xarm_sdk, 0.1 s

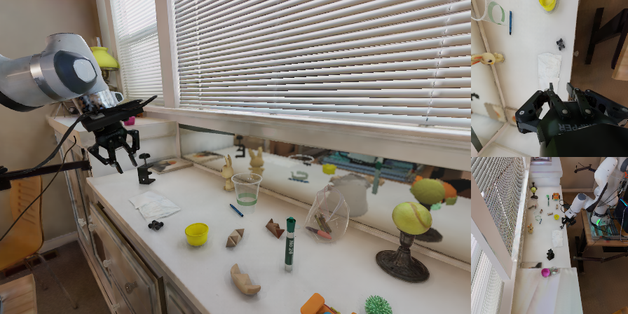R 386 262 160, 28 2 -96, -96 -3 -28, 40. Camera 200 -439 366, 63 73 -27, 75 -66 -2
arm.set_servo_cartesian([386.4, 262.5, 160.5, -163.8, 0.6, -88.1])
arm.set_gripper_position(388)

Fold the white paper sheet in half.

arm.set_servo_cartesian([381.5, 260.5, 160.1, -165.3, 0.2, -86.9])
arm.set_gripper_position(387)
